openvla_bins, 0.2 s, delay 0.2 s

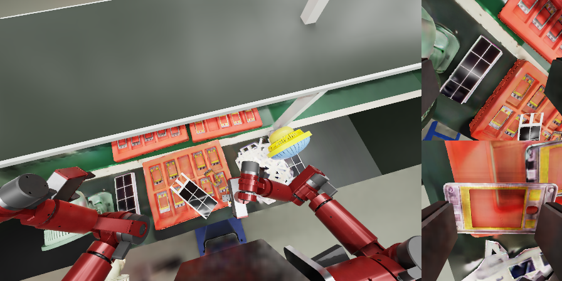R 103 262 764, -3 32 95, -15 -94 31, 55. L -460 160 584, -8 5 100, 57 -82 9, 78. Camera 904, 0 -31 -95

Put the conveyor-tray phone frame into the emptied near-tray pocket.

127 128 125 125 105 145 175 128 128 128 128 128 128 254
